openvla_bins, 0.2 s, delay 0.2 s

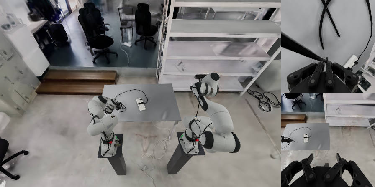R 544 -40 1331, -1 24 97, 100 -1 1, 89. L -281 214 2039, 50 38 78, 45 -88 14, 8. Camera 2431, 0 -66 -75

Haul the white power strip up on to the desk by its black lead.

128 128 128 128 128 128 254 128 128 128 128 127 128 172
